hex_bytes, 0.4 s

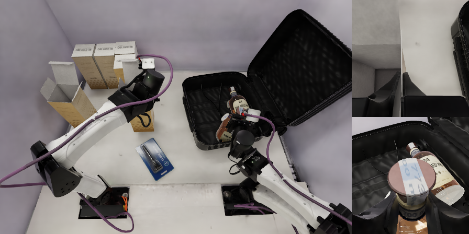R 272 641 397, 25 3 97, 97 3 -25, 33. L -103 566 467, -6 49 87, 100 1 6, 3. Camera 852, 1 85 52, 100 -1 0

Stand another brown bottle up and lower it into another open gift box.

8178067E7810815818FFF760A776F48647FB7D1FFB
